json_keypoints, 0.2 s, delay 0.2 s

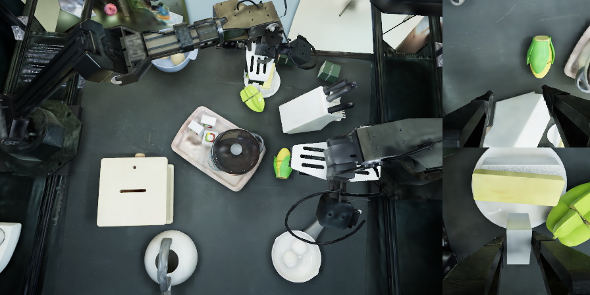R -212 72 61, -1 1 -100, 100 -7 -1, 21. L 53 205 159, 0 2 -100, -7 -100 -2, 46. Camera 162 7 754, -22 -1 -97, -6 100 0
{"right": {"points": [-210.1, 70.5, 180.9, -231.9, 73.3, 61.2, -191.4, 70.6, 60.6]}, "left": {"points": [53.6, 202.2, 279.5, 50.9, 171.8, 158.8, 55.6, 238.0, 160.2]}}

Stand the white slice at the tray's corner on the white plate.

{"right": {"points": [-208.9, 74.2, 163.8, -224.8, 74.3, 43.9, -195.2, 72.4, 43.7]}, "left": {"points": [53.7, 202.2, 279.4, 50.8, 171.6, 158.6, 55.6, 238.6, 160.3]}}
